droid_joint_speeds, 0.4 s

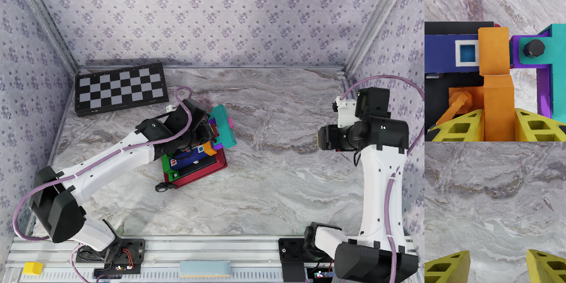R joints -11 65 78 -76 -6 -11, 242 -334 257, 47 1 -88, 2 -100 0, 45. L joints -47 86 73 -37 -7 -64, 297 24 198, 53 -37 -77, 19 -83 53, 20. Camera -170 -2 953, 50 0 -86, 0 -100 0

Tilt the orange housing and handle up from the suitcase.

[0.00, 0.00, 0.00, 0.00, 0.00, 0.00, 0.52, 0.22, -0.32, -0.58, 0.67, 0.33, -0.19, 0.92]
